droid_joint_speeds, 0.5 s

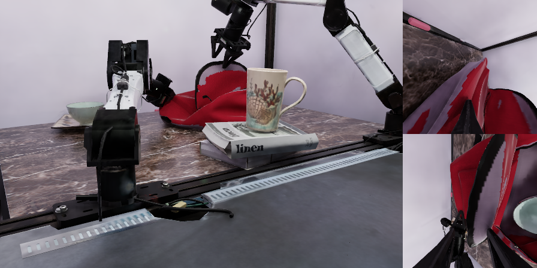R joints 38 129 136 -65 14 109, 471 -120 209, 54 10 -83, -81 -18 -55, 56. L joints -26 164 146 -10 39 -51, 590 -4 81, 34 -87 -36, -21 -44 87, 0. Camera -552 563 269, 83 -49 -25, -51 -86 -1

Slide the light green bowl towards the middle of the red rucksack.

[0.05, -0.30, -0.52, 0.05, -0.09, 0.00, 0.64, 0.00, 0.00, -0.01, 0.00, 0.00, 0.00, 1.00]
